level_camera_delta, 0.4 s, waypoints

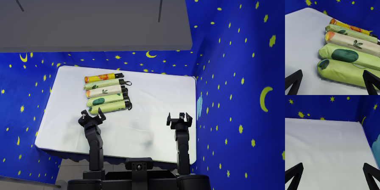R 233 1194 457, 0 36 93, 100 -1 0, 99. L -286 1186 463, -21 42 88, 92 -24 33, 99. Camera 1287, 1 90 44, 100 -1 0

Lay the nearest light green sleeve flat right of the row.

R500500500500500500499 L492499521492472457500
